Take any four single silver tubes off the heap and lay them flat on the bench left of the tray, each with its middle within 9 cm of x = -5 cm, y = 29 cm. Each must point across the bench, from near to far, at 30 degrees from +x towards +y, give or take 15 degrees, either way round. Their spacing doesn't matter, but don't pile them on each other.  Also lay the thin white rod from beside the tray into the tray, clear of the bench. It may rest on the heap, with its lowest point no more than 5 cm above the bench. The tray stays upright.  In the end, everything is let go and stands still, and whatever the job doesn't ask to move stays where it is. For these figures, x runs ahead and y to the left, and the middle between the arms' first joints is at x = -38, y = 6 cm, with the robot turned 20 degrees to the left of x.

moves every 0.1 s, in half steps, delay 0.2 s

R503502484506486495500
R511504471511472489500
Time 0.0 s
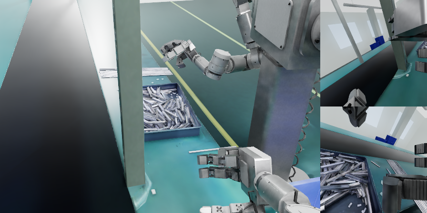C530 R511632591407535491497468405124e605632580 L527628379406533492492500600129e606617349

R516508457517460485500
R519512447521452484500e573494559
R523514438528444482495e578486571
R526516432532438481495
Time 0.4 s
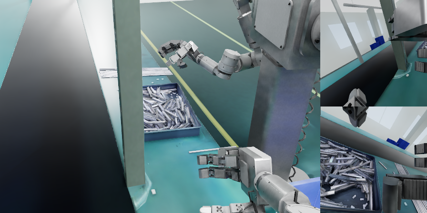C530 R513633584414544474518477404124e612632590 L527628379406533492492500600128e606617349

R528518430533436485496
R528520430535436487494e538470594
R530520428537436489496e531466583
R532520427537436491495
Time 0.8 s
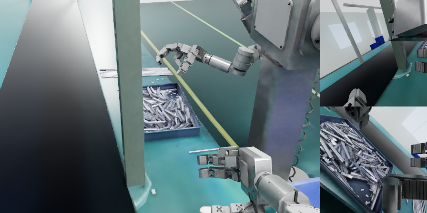C530 R518636569439563452559495419109e622628610 L527628379406533492492500600128e606617349

R532520429537436493496
R532520427537436495500e476468574
R534520427536436499500e471472560
R536522427536436503500
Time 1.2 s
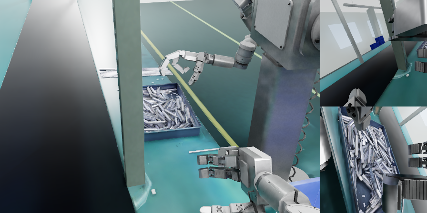C530 R524641553469581450590509457098e620621629 L527628379406533492492500600128e606617349

R539524425536434505491
R539522425534434507491
R539522425529434509496e427492514
R541524423527432510500e420498497
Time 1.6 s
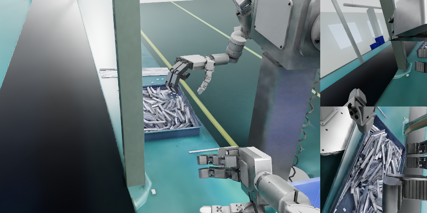C530 R532646536489593464598516509085e607616640 L527628379406533492492500600128e606617349

R543522421525432512500
R543522419523430512500
R543524419519430514491
R545524418517430516490e416516424
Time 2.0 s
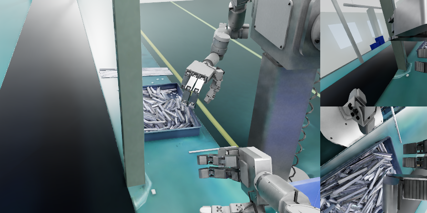C530 R541652519496598481578515560077e586614639 L527628379406533492492500600128e606617349

R545522418513430515496
R547524420509432515500
R547520424503438510500
R544520428501444508500e475522371
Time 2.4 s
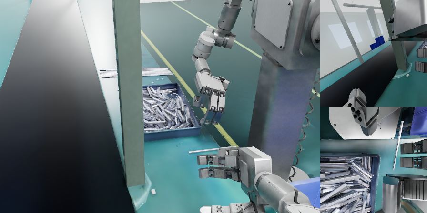C530 R551658503492599490534512593062e567617623 L527628379406533492492500600128e606617349

R542518435500450504500e487516376
R539516441500456504500
R537516449498462504500
R530518458498468502500e498490405
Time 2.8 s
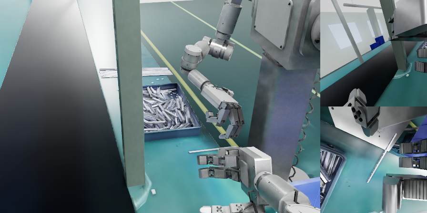C530 R560664489491599489493510599061e561621598 L527628379406533492492500600128e606617349

R521518470498480500500e510498427
R516520481498488500500
R509512491
R505502494
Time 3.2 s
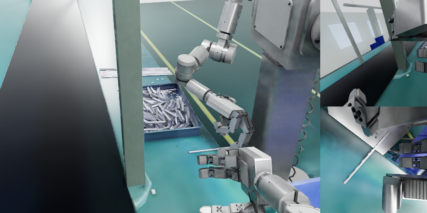C530 R565668482492599486473512596061e559619581 L527628379406533492492500600128e606617349

R504500496
R504500498
R504498496
R502500496
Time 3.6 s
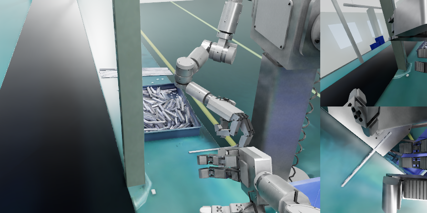C530 R565670482492599486472511595061e559618578 L527628379406533492492500600128e606617349

R502500498
hold
hold
hold
hold
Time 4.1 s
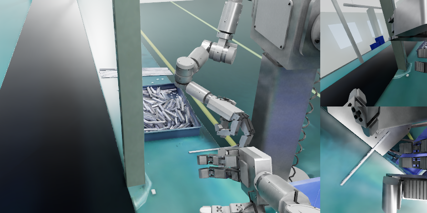C530 R565669481492599486472512595061e559618578 L527628379406533492492500600128e606617349

R500510496496502500484
R503518490492504499484
R505524490494504497489
R505528492494502497485
R502526496496500498505
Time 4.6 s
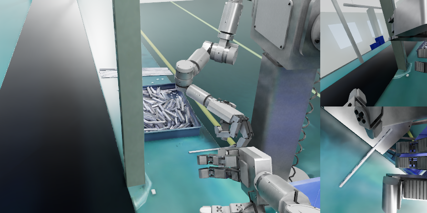C530 R565672480491598482474515595033e560619577 L527628379406533492492500600128e606617349

R502522500
R502516500
R500512498
R500510496500500500489
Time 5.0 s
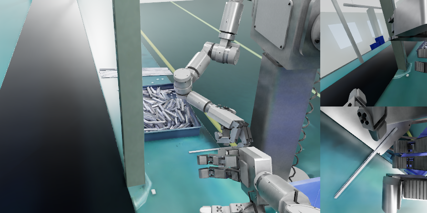C530 R566678479493598480474517595026e561618574 L527628379406533492492500600128e606617349

R500510496500500500489
R500510496500500500488
R501510494500500500485
R500504496
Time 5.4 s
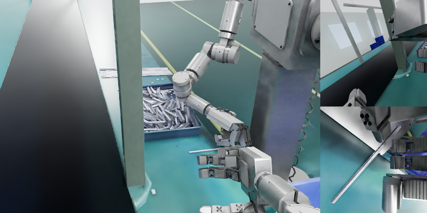C530 R566680479493598480474517595008e561617571 L527628379406533492492500600128e606617349

hold
R500494500
R500488500
R498474500
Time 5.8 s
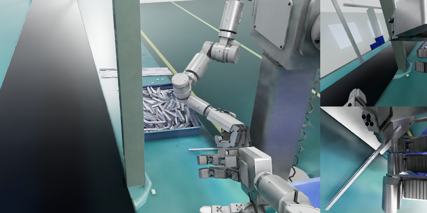C530 R566680478493598480474518595000e560616570 L527628379406533492492500600128e606617349

R500462500
R500458502
R500456502
R500476500
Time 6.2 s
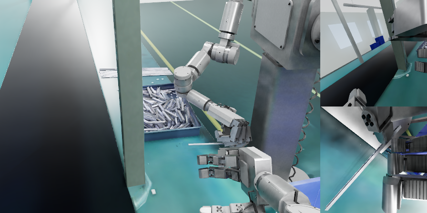C530 R565674478493598480474517595000e561618574 L527628379406533492492500600128e606617349

R498496500
hold
Re508504499
Re508506499
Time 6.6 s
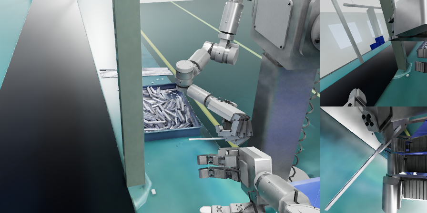C530 R566669478493598480474518595000e561619576 L527628379406533492492500600128e606617349

hold
hold
hold
hold
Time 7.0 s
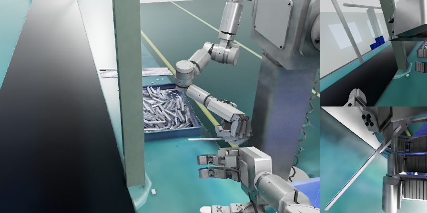C530 R565670478492598480474517595000e561619577 L527628379406533492492500600128e606617349

R497472506500502500500
R495446512
R476448542500508500500
R460454573502516500500
R447470598502520500500
R438482613502522502500
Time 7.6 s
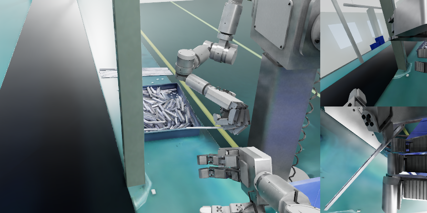C530 R562659484492598481479517596000e561621587 L527628379406533492492500600128e606617349

R436490619504524500500
R436494619504524500500
R435500621502524498500
R435504621502524498500
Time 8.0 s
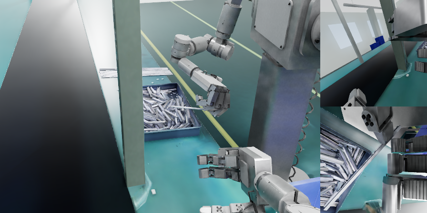C530 R549655508489598484496516599000e564620609 L527628379406533492492500600128e606617349

R437506619504524498500
R437506619504524498500
R440510613502524500500
R445514606502522500500
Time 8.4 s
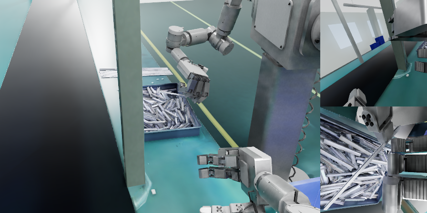C530 R534655534487598488514514598000e570616626 L527628379406533492492500600128e606617349

R452516594502518498500
R454516586502516498500
R462520573502516498500
R469524562502514500500
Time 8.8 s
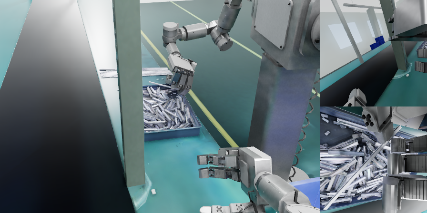C530 R523658556486599491529513595000e574612635 L527628379406533492492500600128e606617349

R476530544500508500500
R483534531500506498500
R493530515
R500526504
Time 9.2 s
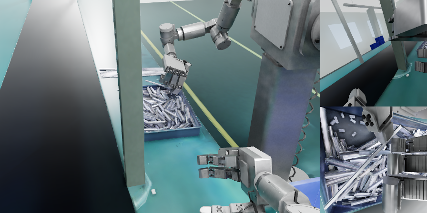C530 R516664568485599494538512592000e573611636 L527628379406533492492500600128e606617349

R502506502500500500514
R502488504500500500514
R502486504500500500520
R504490504500500500514
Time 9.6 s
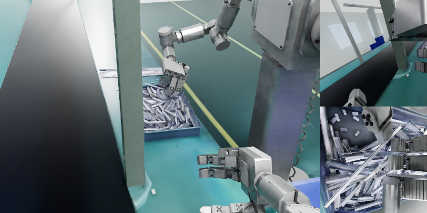C530 R516667569485599493538512592008e573611635 L527628379406533492492500600128e606617349

R502494502500500500505
hold
hold
hold
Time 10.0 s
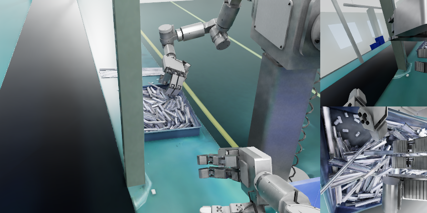C530 R516665570485599493538512592024e573611636 L527628379406533492492500600128e606617349

hold
hold
R501474494
R497446486502500502500
R490442457503504506538
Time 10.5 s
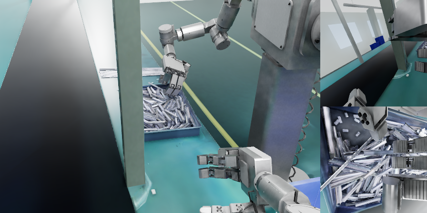C530 R516664569486599493538512592024e573611636 L527628379406533492492500600128e606617349

R484446432505506506538
R482466426507506509540
R480482428507506509535
R485506446503504506520
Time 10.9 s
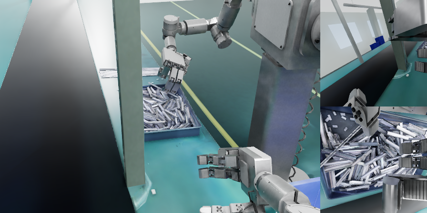C530 R514653559483598497541510591068e574610638 L527628379406533492492500600128e606617349

R487526465501504506506
R496530482
R501528494
R500516498
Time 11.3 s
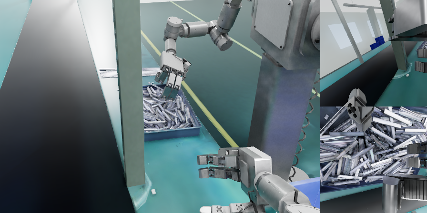C530 R511654549478598500543509590095e572612634 L527628379406533492492500600128e606617349

hold
hold
hold
R500504500502500498489
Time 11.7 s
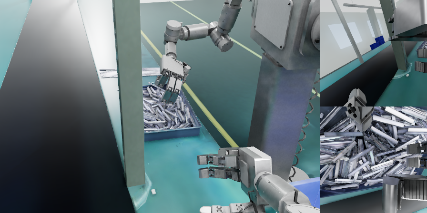C530 R511657548478598501544509589095e573614632 L527628379406533492492500600128e606617349

R500512502502500498489
R500516502
R500518500502500498500
R500516500
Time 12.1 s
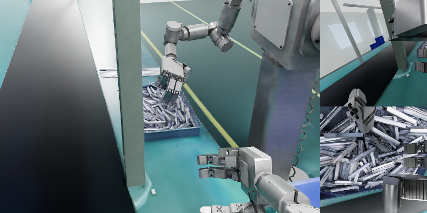C530 R511659548479598502544508590082e573614632 L527628379406533492492500600128e606617349

R500514500
R500512500
R500510500
R500504500
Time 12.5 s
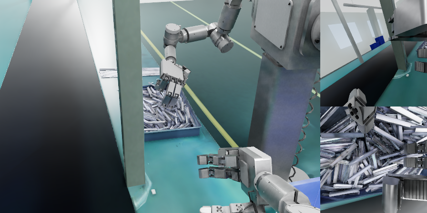C530 R511663549480598503544507590082e573614631 L527628379406533492492500600128e606617349

hold
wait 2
R498500498498498502500
R498500496
R498502496498500502491
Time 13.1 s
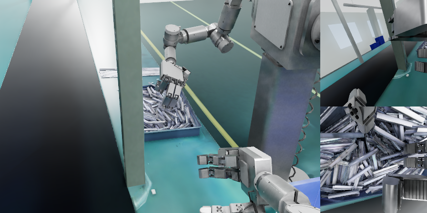C530 R511664549480598502544507590082e573615631 L527628379406533492492500600128e606617349

R498502500496500502491
R500502500496500502492
R500504500498498502491
hold
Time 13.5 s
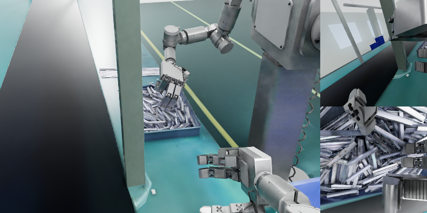C530 R510664548478598500543509590071e573615630 L527628379406533492492500600128e606617349

hold
R500494500
R500488500
R500480498
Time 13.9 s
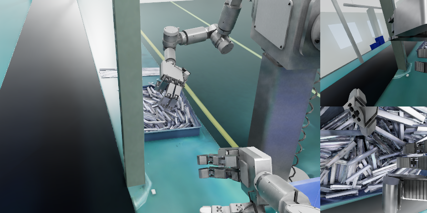C530 R511664548478598499543510590066e573615629 L527628379406533492492500600128e606617349

R500474500
R498472500
R498474500
R500486502
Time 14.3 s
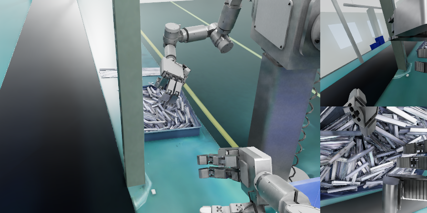C530 R511659548478598499543510590066e573615631 L527628379406533492492500600128e606617349

hold
hold
hold
hold
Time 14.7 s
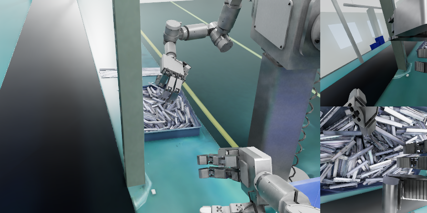C530 R511656548478598499542510590066e573614632 L527628379406533492492500600128e606617349

R499478486492506503500
R498456474486512505500
R499462446475526508500
R499474418463538513500
R503486392457546506500
R505492374454550502500
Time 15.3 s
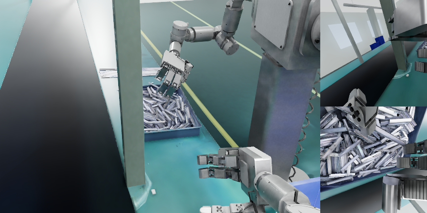C530 R510649539471595488554526580066e582619627 L527628379406533492492500600128e606617349

R505502370462550495500
R508510366467546485500
R507518368480544480500
R511524368490540473500
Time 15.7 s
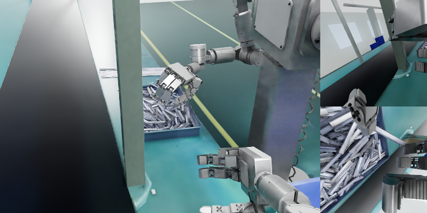C530 R511649512462589474577546545066e605631598 L527628379406533492492500600128e606617349

R510532380504536472500
R512536389513532469500
R512538403523526470500e500446388
R512542413527522470500e481442398
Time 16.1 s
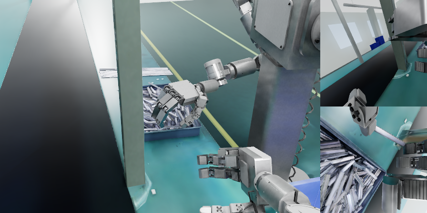C530 R513655485473594482593531518066e616625565 L527628379406533492492500600128e606617349

R508542434528518478500
R509542445524516480500
R501540468525508492500e414504495
R498540482515506493500
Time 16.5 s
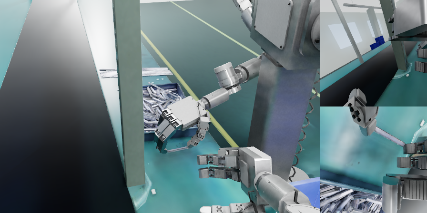C530 R517666467493600503600507507066e611616546 L527628379406533492492500600128e606617349

R499532492508502497500
R498522498
R498514500502500500524e473506510
R498504502502500502524e479506510
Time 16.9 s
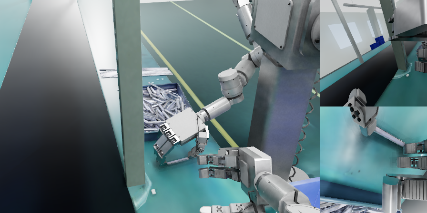C530 R517674463497599513600502504066e598616545 L527628379406533492492500600128e606617349

R500500502500500502508
hold
hold
hold
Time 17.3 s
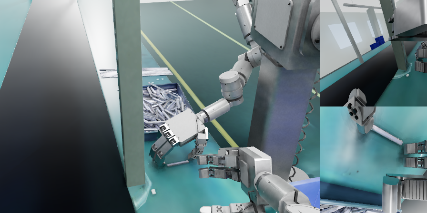C530 R516674463496599513600503503082e595617546 L527628379406533492492500600128e606617349

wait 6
R500472502498498502500
R499444506497498506500
R504434526490486523500
R504430547484474541500e524570619
R502446570496460548506e499570654
